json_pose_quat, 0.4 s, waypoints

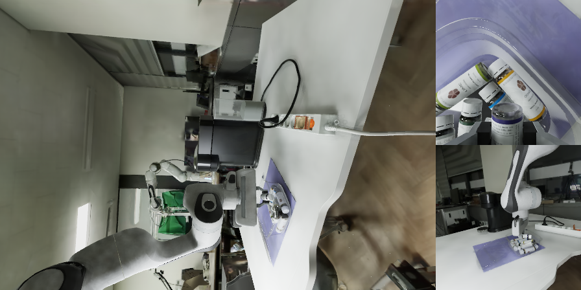R 619 3 55, 0 0 -100, 65 -76 0, 23. Camera 44 -495 315, 88 46 -11, -8 -9 -99
{"arm": {"position": [0.619, 0.003, 0.055], "rotation": [0.002, -0.939, -0.344, -0.002], "gripper": 0.023}}

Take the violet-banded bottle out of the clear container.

{"arm": {"position": [0.615, 0.003, 0.102], "rotation": [-0.003, -0.939, -0.344, 0.001], "gripper": 0.018}}
